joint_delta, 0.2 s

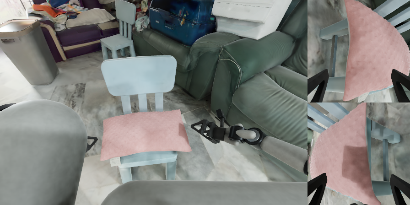R joints -9 52 -35 -95 86 21 -13, 499 -146 401, 54 67 -51, 11 -66 -74, 89. L joints -12 77 -54 -88 109 -1 -34, 421 355 391, 73 -46 -51, 10 -66 75, 89. Torso joints 280. Base. Camera 61 58 1005, 72 1 -69, 2 -100 0

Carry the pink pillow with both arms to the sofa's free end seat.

R495438500557467501500500 L500444526544482516511500 B500500500
